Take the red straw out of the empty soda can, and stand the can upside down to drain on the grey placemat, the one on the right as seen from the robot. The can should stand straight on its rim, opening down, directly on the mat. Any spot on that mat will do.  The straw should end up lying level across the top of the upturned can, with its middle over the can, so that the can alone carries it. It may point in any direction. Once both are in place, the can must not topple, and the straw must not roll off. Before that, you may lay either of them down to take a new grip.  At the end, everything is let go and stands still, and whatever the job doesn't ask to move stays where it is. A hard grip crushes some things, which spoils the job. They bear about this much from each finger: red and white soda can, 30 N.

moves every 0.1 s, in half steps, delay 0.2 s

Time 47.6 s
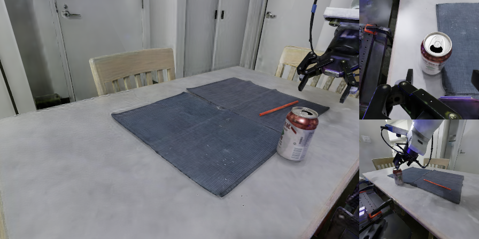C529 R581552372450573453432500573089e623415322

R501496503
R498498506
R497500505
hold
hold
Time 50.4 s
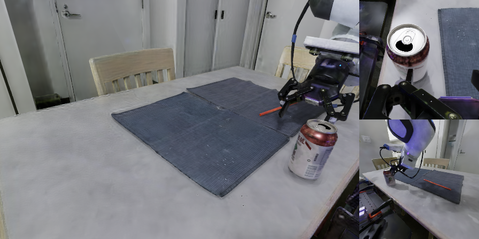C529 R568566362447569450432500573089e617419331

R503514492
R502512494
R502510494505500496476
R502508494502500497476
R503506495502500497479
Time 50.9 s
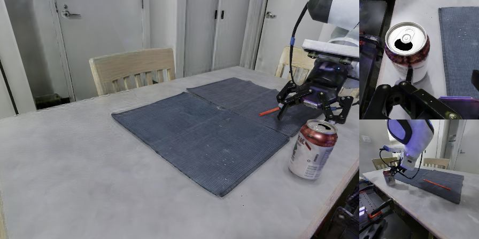C529 R567568361448569451431500573088e617419332

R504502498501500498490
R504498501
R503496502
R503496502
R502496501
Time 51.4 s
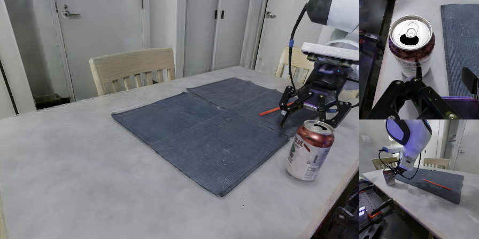C529 R567569360449571451431501573065e616419332

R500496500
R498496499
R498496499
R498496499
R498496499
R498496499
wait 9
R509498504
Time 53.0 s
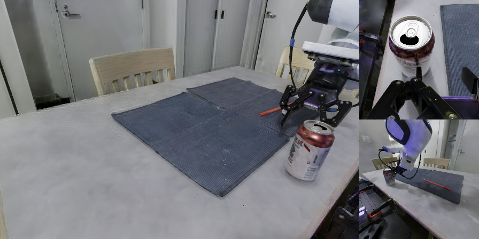C529 R567568360449571451431500573065e616419332

R517496506
R533492497500498500524
R548490488500494500524
R552490464500488500521
R548492448500484500512
R523496439500486500500
R502500442501490498500
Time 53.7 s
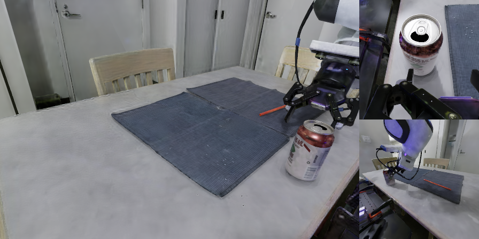C529 R572567358449570450430500571088e617418330

R493502455501492498500
R482504465504494498500
R478506476
R477510480
R481510485
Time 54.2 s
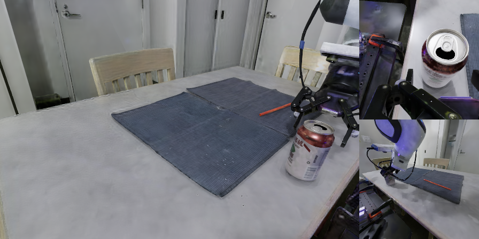C529 R572567348452569446426501568089e617417326

R484512487
R491510496
R491510496
R491510496
R487510494
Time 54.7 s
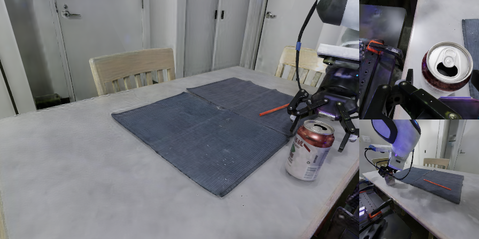C529 R568567345452569446426501567089e616416324

R489510495
R494510498
R496510502
R499510504
R499508504
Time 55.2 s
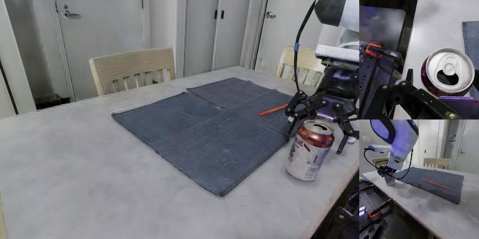C529 R567567343452569446426501567089e616416324

R499508504504500498476
R499508504504500498476
R501506503503500499479
R501504503500500500490
hold
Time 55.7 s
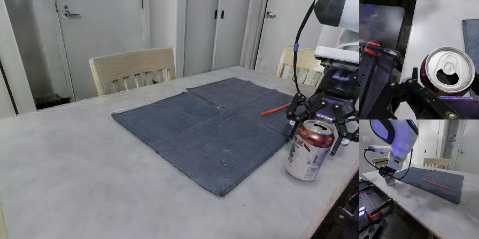C529 R567568343452570447426500567071e615416324

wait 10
R500502500500500500506
R500500500500500500506
R499500502500500500505
hold
R499498504
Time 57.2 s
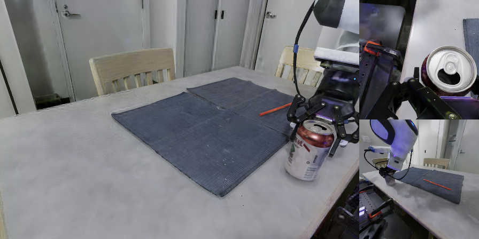C529 R567569343452570447426501567071e615416324

R499496504
hold
hold
hold
hold
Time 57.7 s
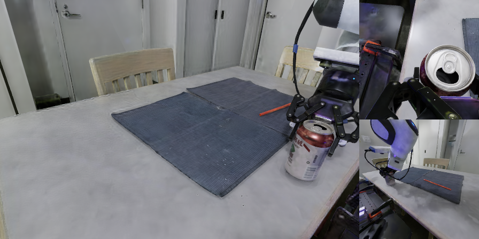C529 R567569344452570447426501568071e615417325

R501498498500500500493
R501498498500500500493
R501498498500500500495
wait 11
R501498498500500500505
R501498498500500500505
hold
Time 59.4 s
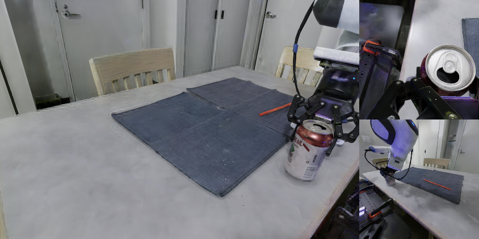C529 R567568344452570448426500568065e615416324

hold
hold
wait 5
R500500500500500500494
R500500500500500500494
R500500500500500500495
